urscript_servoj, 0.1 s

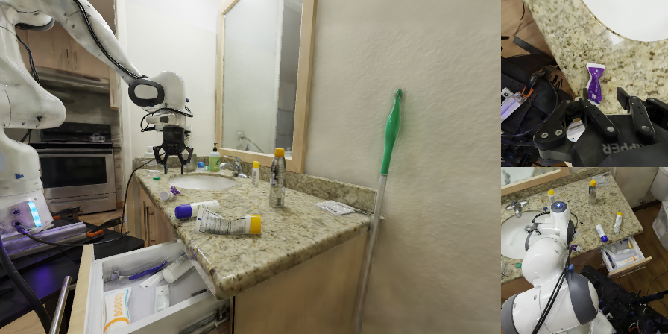R joints -94 -15 55 -150 18 140 91, 275 322 90, 0 0 -100, 83 56 0, 50. Camera 819 -257 229, -38 92 -15, 92 38 4
servoj([-1.6444, -0.2551, 0.9671, -2.6163, 0.3064, 2.4375, 1.5887])
rq_move(105)

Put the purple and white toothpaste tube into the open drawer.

servoj([-1.6709, -0.2106, 0.9950, -2.6361, 0.2735, 2.4921, 1.6278])
rq_move(103)
